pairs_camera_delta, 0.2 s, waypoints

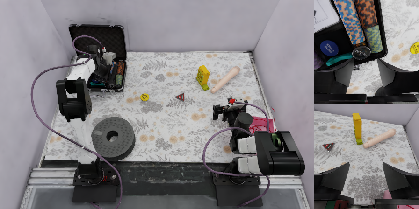R 327 2 980, -11 -76 64, 99 -16 -3, 91. L -262 -124 1101, 25 12 96, 94 22 -27, 66. Camera 943, -2 -51 -86

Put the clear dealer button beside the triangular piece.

R: position x=+0 y=+0 z=+0 rotation rx=+0.1 ry=+0.0 rz=+0.0 | L: position x=-12 y=-18 z=-10 rotation rx=+3.1 ry=-7.8 rz=-21.5 grip=-5
